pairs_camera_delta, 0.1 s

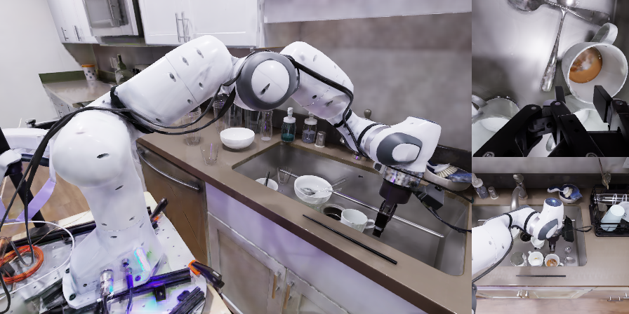R 441 226 703, -13 93 33, -68 16 -72, 36. Camera 469, -1 -89 -46

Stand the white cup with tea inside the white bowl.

position x=-2 y=+27 z=+10 rotation rx=+0.1 ry=+0.1 rz=-0.4 grip=+1
